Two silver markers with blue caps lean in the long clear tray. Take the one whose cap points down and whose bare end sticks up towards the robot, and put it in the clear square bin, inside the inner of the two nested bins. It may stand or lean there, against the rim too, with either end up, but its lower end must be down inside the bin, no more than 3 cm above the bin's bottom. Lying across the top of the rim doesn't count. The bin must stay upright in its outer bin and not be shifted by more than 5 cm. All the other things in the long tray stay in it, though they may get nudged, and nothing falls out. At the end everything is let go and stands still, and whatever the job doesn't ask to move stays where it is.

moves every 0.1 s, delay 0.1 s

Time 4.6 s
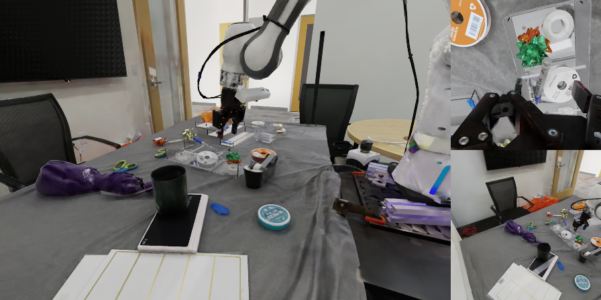C522 R503563432489599511430500428068e591424389

R494499503
R495499503
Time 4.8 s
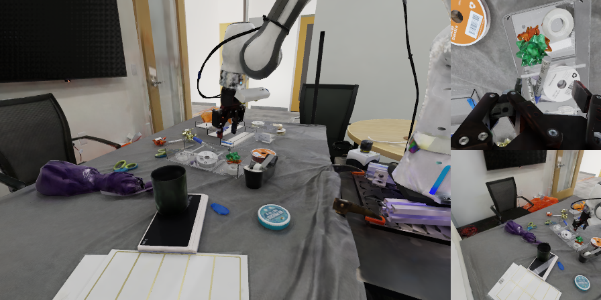C522 R502562433489599511430500428068e591424389

R497500502
R498500501
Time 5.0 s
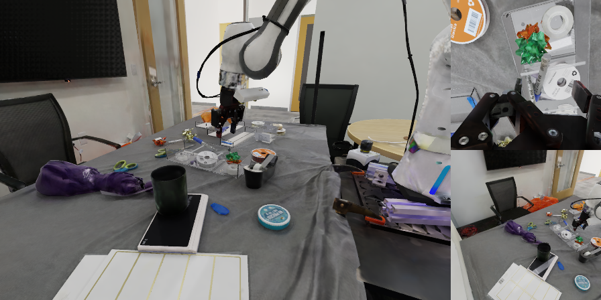C522 R502562433489599512430500429068e591424390

hold
hold
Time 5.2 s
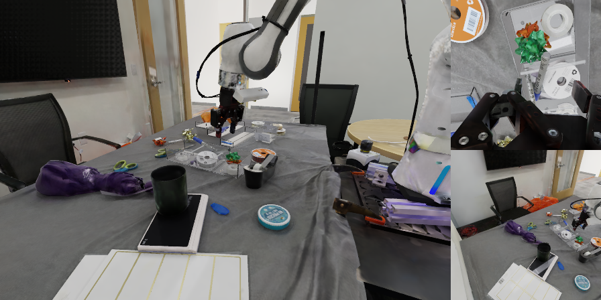C522 R501562433488599512430500429068e591424390

hold
hold
R502510498500500500488
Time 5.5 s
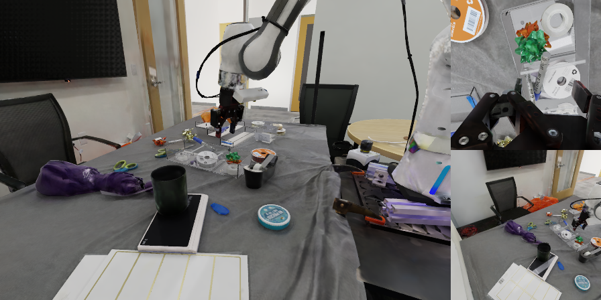C522 R501562433488599512430500429068e591424390

R503520496500500500488
R504528496500500500473
